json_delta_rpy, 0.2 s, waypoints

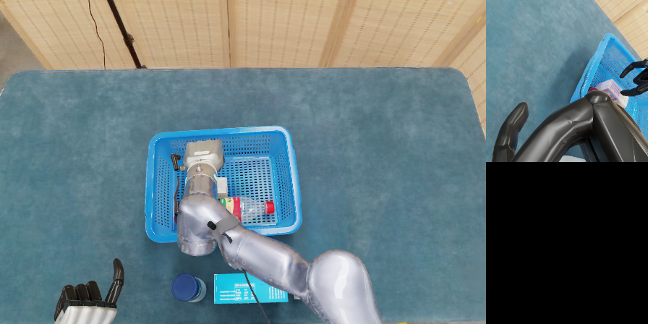R 483 94 99, -24 48 -84, 97 14 -19, 57, tips -36 85 120, -50 133 130, -45 78 79, -57 79 65, -69 78 49. L 253 247 193, 76 -3 -65, 46 -69 56, 86, tips 19 76 133, 32 149 137, 36 77 86, 48 79 70, 62 79 57. Camera 214 -17 842, 39 1 -92, 2 -100 0

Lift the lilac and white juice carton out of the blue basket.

{"right": {"position": {"x": -3.7, "y": -0.6, "z": -18.8}, "rotation": {"roll": -0.2, "pitch": 0.1, "yaw": 0.2}, "grip": 0.53, "thumb": {"thumb_x": -0.4, "thumb_y": -0.7, "thumb_z": 0.7}, "index": {"index_x": 0.0, "index_y": 0.8, "index_z": 0.0}}, "left": {"position": {"x": 0.0, "y": -0.1, "z": 0.0}, "rotation": {"roll": 0.0, "pitch": 0.0, "yaw": -0.1}, "grip": 0.90, "thumb": {"thumb_x": -0.1, "thumb_y": 0.7, "thumb_z": -0.5}, "index": {"index_x": 0.0, "index_y": -0.2, "index_z": 0.0}}}
